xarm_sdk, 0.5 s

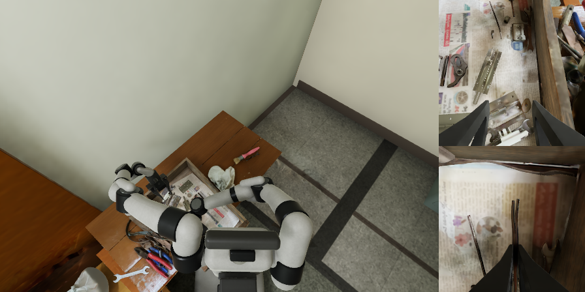R 94 153 50, -18 -21 -96, -77 64 0, 5. L 280 327 147, -51 -48 -71, -68 73 0, 41. Camera -95 44 1244, 51 2 -86, 2 -100 -1
right.set_servo_cartesian([93.9, 152.8, 49.8, -180.0, -16.1, -129.8])
right.set_gripper_position(45)
left.set_servo_cartesian([280.4, 327.4, 146.6, 179.9, -44.5, -136.8])
left.set_gripper_position(386)

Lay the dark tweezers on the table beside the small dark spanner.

right.set_servo_cartesian([96.3, 151.7, 50.7, -179.9, -15.9, -129.9])
right.set_gripper_position(0)
left.set_servo_cartesian([280.4, 327.3, 146.6, 179.9, -44.5, -136.8])
left.set_gripper_position(396)
